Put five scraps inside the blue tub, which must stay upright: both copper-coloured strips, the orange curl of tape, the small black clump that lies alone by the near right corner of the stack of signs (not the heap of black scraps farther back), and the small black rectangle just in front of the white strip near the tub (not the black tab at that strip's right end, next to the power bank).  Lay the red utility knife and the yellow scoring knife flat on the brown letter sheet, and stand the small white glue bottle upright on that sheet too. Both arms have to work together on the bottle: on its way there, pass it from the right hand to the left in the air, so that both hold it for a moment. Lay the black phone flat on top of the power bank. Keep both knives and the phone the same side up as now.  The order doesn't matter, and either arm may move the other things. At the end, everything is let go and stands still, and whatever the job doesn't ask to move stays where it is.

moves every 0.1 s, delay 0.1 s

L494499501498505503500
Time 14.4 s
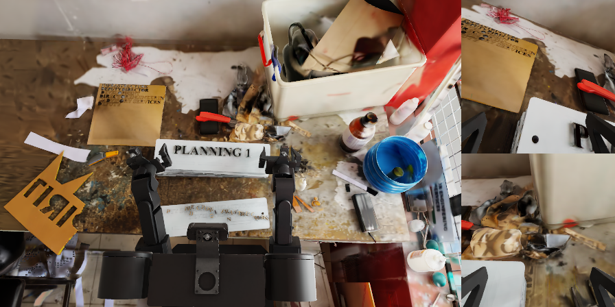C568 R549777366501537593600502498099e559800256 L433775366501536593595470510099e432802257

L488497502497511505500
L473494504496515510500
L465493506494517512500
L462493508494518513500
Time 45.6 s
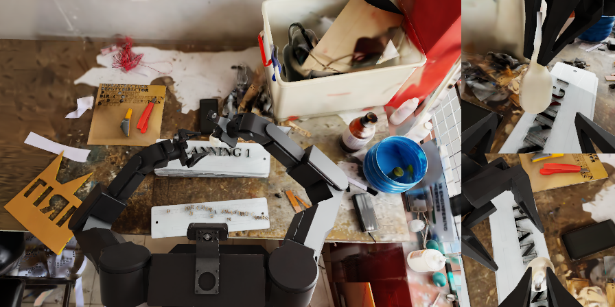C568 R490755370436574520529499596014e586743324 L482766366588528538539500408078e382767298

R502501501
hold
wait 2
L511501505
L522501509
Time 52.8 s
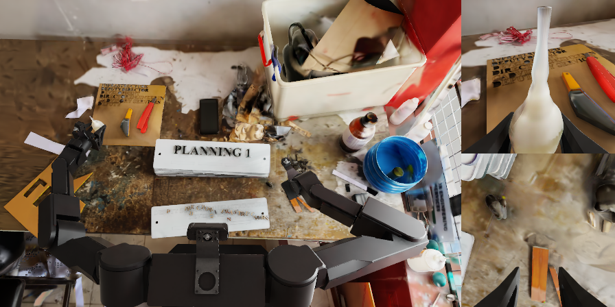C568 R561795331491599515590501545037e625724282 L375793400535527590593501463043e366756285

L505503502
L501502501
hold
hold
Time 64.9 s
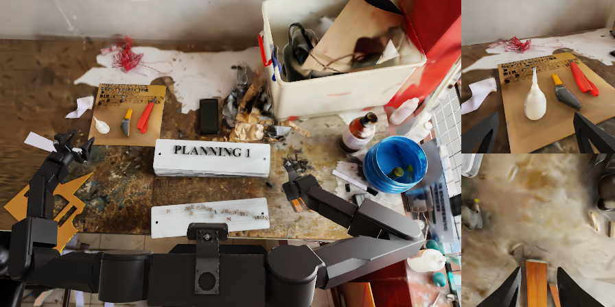C568 R563803333493598517592500539035e624727283 L369777381537525590593500462075e356745264

R499511495
R500512495
R499513495
R499513495
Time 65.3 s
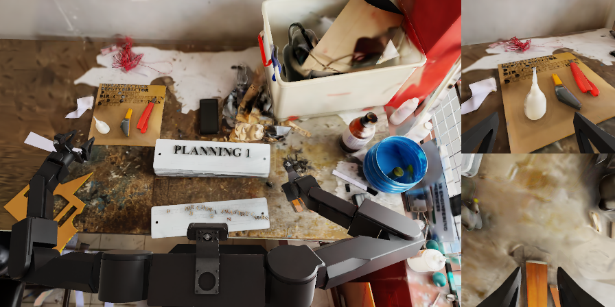C568 R563804333493598518592500539035e624727283 L369777381537525590593500462075e356745264

R499513496
R499513496
R499514497
R499515497
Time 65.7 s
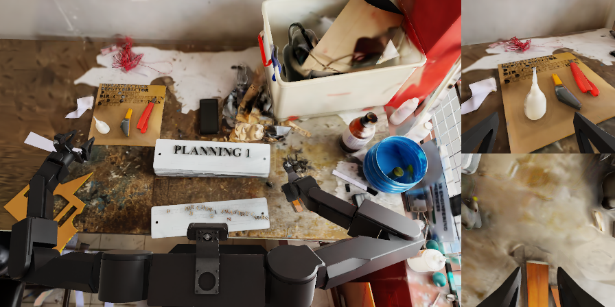C568 R563805332492598518592500539035e624728283 L369777381537525590593500462075e356745264

R499515497
R499515497
R499514497
R499514497
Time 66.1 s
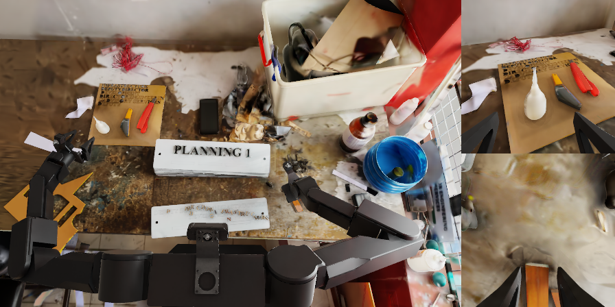C568 R563806332493598518592500539035e624728283 L369777381537525590593500462075e356745264

R498515497
R499515497
R500500500500500500500
hold
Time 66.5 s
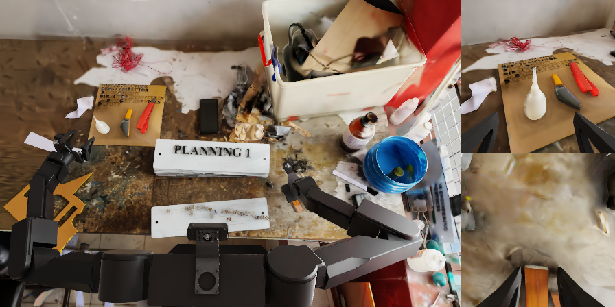C568 R563807332493598518592500539035e623729283 L369777381537525590593500462075e356745264

hold
R500504499
R500504499
R500503499500500500493
R499503499499500500493
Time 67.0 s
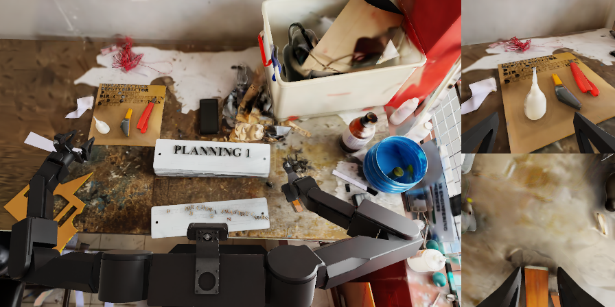C568 R563806333492598518592500539034e623729283 L369777381537525590593500462075e356745264

R499504498499500500490
R500503499500500500494
R501503498499500500475
R500502500500500500478
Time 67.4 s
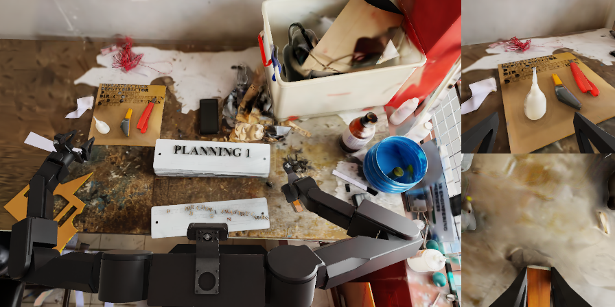C568 R563807332492598518592500539022e623729283 L369777381537525590593500462075e356745264

R501502500500500499480
R501502499500500500480
R500501500500500500480
hold
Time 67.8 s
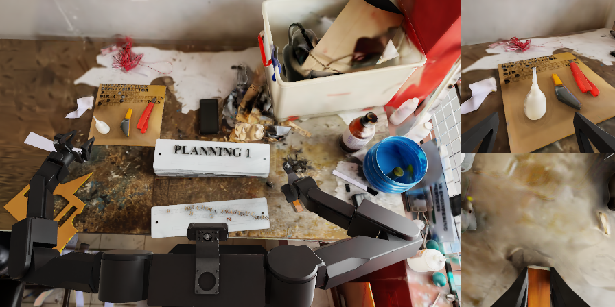C568 R563807332492598518592500540021e623729283 L369777381537525590593500462075e356745264

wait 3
R501487500
R501472500
R508458504502501501490
R518446511506501501490
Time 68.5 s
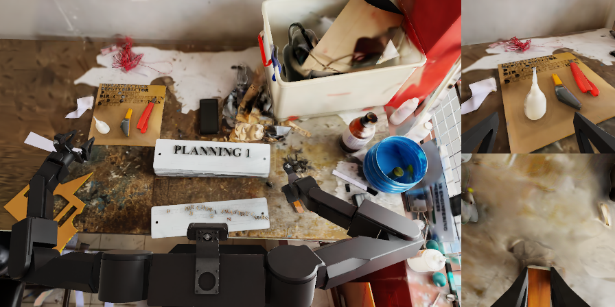C568 R563804331493599514592501539021e624727281 L369777381537525590593500462075e356745264

R538449514507504500490
R548455514507505501490
R557459516508507500490
R564460519508509499490
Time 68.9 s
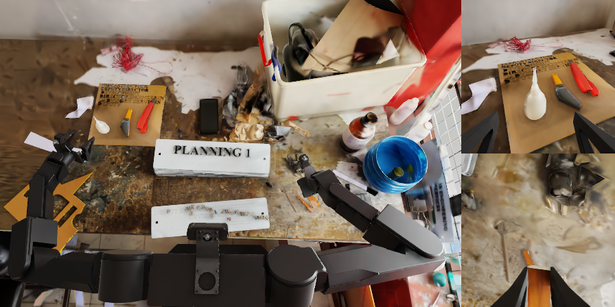C568 R576788333490598519593502537021e629714270 L369777381537525590593500462075e356745264

R563459519507509500490
R563459519507509500490
R563459519508509499490
R563459517508509500490
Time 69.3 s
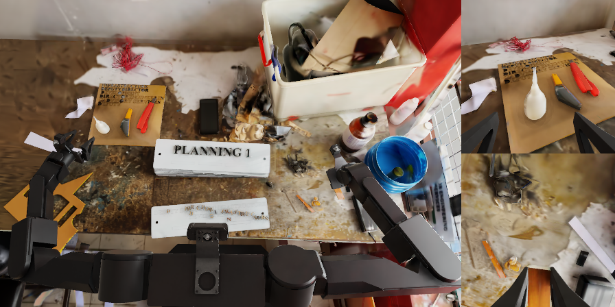C568 R598776338491596526595501530021e630704257 L369777381537525590593500462075e356745264

R564462516508510500490
R568465517508511500490
R567474516507510501490
R569480516508511501490
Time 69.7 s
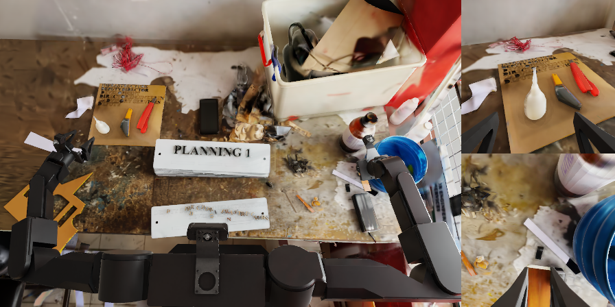C568 R617766343492594533597500523021e630701252 L369777381537525590593500462075e356745264

R562487513507511501490
R554489513507509501490
R540490513507506501490
R531492514506505501490
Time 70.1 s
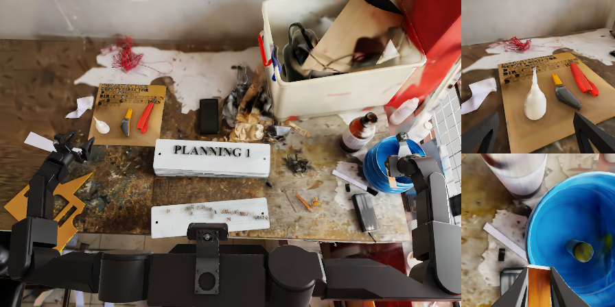C568 R643763346497592540599499511021e630701252 L369777381537525590593500462075e356745264

R522492511504503501490
R517491511504503501490
R511491510504502501490
R508491508504501500490
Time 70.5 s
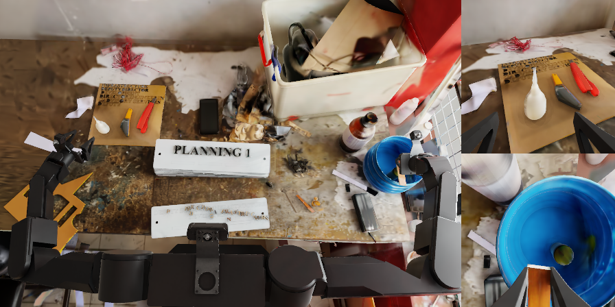C568 R652763348497590543600500506021e630703255 L369777381537525590593500462075e356745264

R503491508504501500490
R500491507
R498492507
R498491506
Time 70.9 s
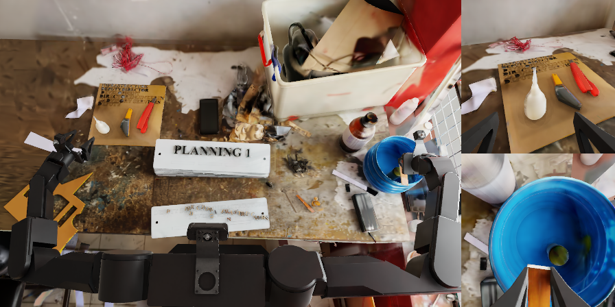C568 R654763348498590544600500505021e630703255 L369777381537525590593500462075e356745264

R498492506
R498494505
R498497503
R498498502
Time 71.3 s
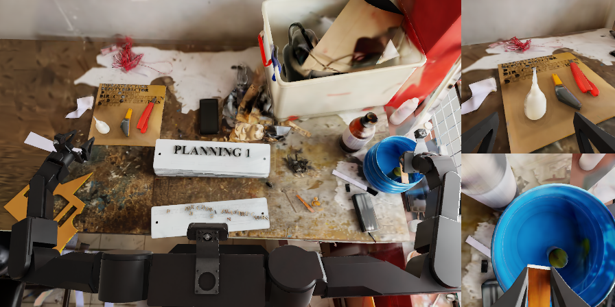C568 R653761349498589546600500505021e630703255 L369777381537525590593500462075e356745264

hold
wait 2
R497495514504503503490
R495491527509506506490
R490495535511506508490
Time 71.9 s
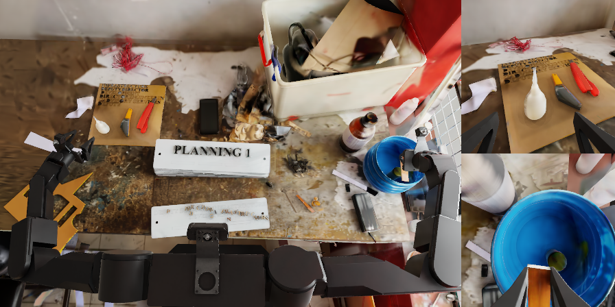C568 R653760353498587549600501502021e630704257 L369777381537525590593500462075e356745264

R494502532509507507490
R500518521506506505490
R503531513503503503490
R507545503498502502490
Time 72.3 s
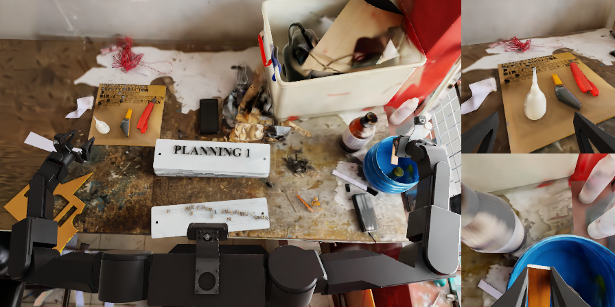C568 R650760366496578562600508496021e630708263 L369777381537525590593500462075e356745264

R509553498496502501490
R509551498496502501490
R510550497496502500490
R510546497496502500490
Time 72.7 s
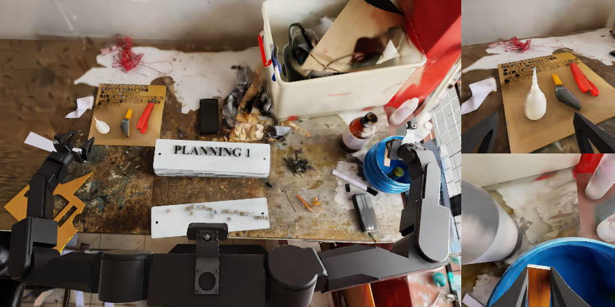C568 R651775369494577563599511496021e629713270 L369777381537525590593500462075e356745264

R508543496496501500490
R509534495497502499490
R509528493497502499490e497515506
R507522492497501500490e498513503
